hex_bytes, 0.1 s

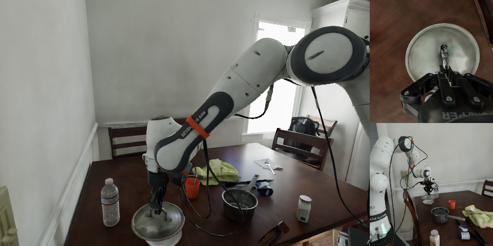R -84 458 582, -1 100 1, -22 1 -98, 13. Camera 581, 1 22 98, 100 -3 0

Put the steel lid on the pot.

8067FF805800800800FFF
